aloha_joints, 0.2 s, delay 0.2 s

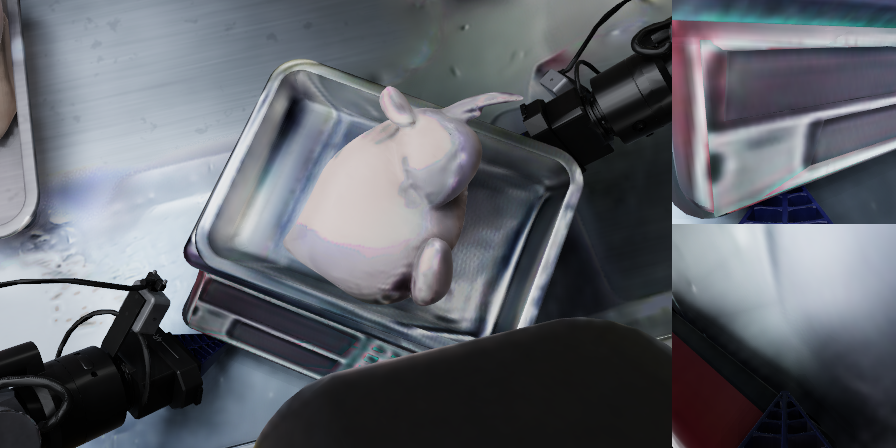R joints -42 -51 17 -50 -104 94 -74, 379 -250 23, 0 74 -67, -48 -59 -65, 0. L joints 11 38 -1 -124 80 67 123, 258 121 18, 25 -77 -59, -75 -54 38, 0. Camera 140 15 767, 29 -7 -95, -23 -97 0
[0.191, 0.669, -0.014, -2.163, 1.400, 1.177, 2.139, 0.00, -0.726, -0.882, 0.296, -0.869, -1.807, 1.640, -1.287, 0.00]

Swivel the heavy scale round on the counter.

[0.096, 0.676, -0.010, -2.098, 1.415, 1.189, 2.158, 0.00, -0.635, -0.955, 0.378, -1.031, -1.933, 1.590, -1.288, 0.00]
